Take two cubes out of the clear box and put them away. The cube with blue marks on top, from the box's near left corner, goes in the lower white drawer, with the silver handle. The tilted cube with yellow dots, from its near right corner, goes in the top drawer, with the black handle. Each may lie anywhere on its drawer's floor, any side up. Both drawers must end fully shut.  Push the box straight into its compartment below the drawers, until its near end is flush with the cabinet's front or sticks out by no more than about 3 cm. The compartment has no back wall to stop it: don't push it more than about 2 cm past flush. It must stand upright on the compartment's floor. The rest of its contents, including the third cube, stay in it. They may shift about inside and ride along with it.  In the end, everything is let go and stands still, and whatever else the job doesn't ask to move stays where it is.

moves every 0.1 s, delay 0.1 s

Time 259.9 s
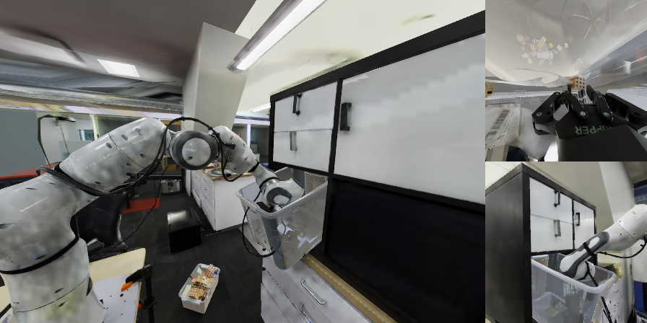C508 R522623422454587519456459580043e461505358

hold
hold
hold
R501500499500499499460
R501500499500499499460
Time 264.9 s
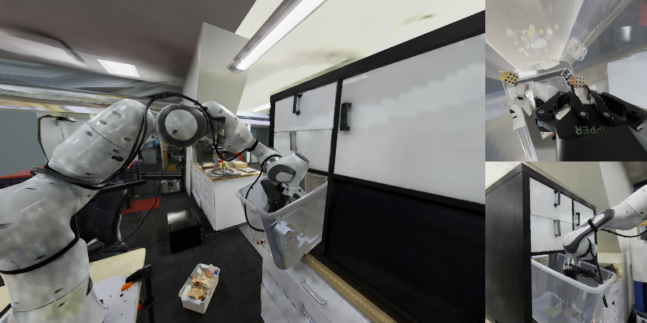C508 R538591425475591533479462590029e454489354

R498423493498512492490
R496439492498509492490
R499435495498506489490
R501426497498505486490
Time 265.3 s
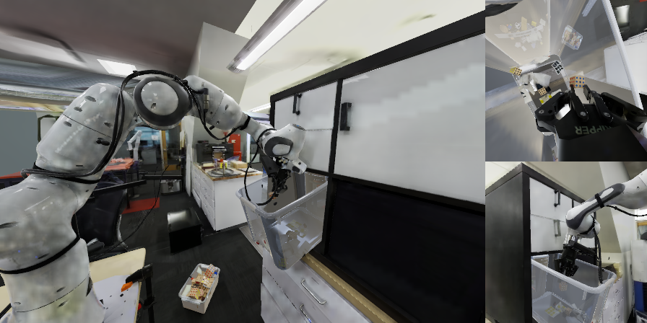C508 R542565427488592537486462591029e445477351

R502416500499503483490
R500410502500502482490
R498414502500501482490
R497420501499500483490
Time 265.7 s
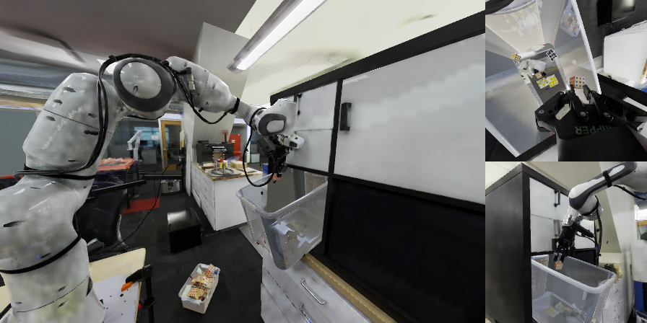C508 R546539430505592539482462591029e437470348

R497421500499499482490
R497420501499499481490
R497415502500499480490
R495412503500499479490
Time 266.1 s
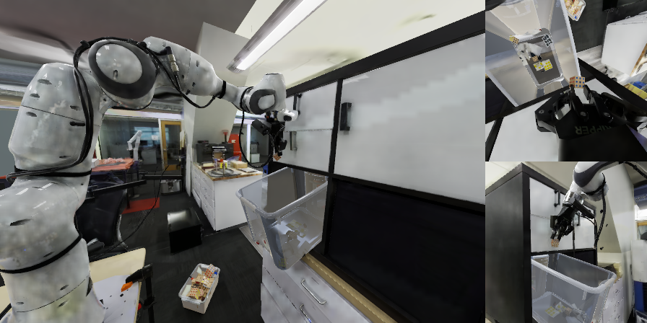C508 R546513433522588542473465590029e428464345

R493411502500498479490
R491412502500497478490
R490413500499496477490
R490413499499496476490
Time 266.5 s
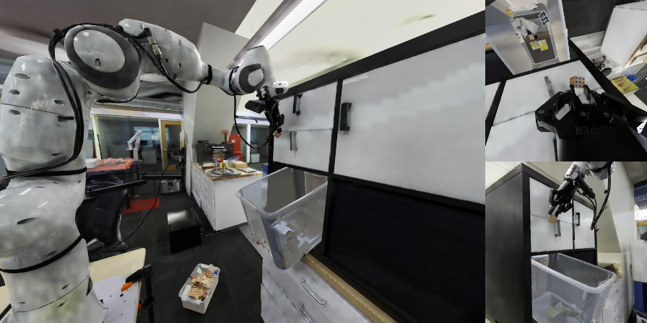C508 R545485436540580545463469588029e421460342

R489414498498496475490
R488413498497495474490
R488413498495495473490
R489413498494495472490
